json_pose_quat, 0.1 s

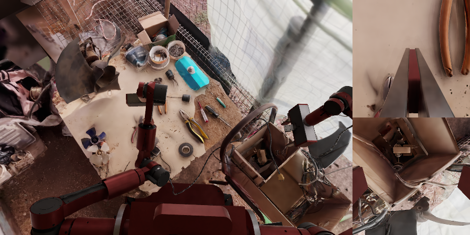R 422 -452 98, 0 11 -99, 100 6 1, 92. L 558 183 59, 27 3 -96, 9 -100 -1, 0. Camera 43 43 1106, 40 0 -92, 4 -100 2
{"right": {"position": [0.422, -0.452, 0.098], "rotation": [0.038, -0.685, -0.727, -0.042], "gripper": 0.092}, "left": {"position": [0.558, 0.183, 0.059], "rotation": [0.009, -0.990, -0.045, -0.135], "gripper": 0.000}}

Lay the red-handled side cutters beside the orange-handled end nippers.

{"right": {"rotation": [0.039, -0.685, -0.727, -0.041]}, "left": {"position": [0.553, 0.187, 0.054], "rotation": [0.011, -0.990, -0.048, -0.135]}}
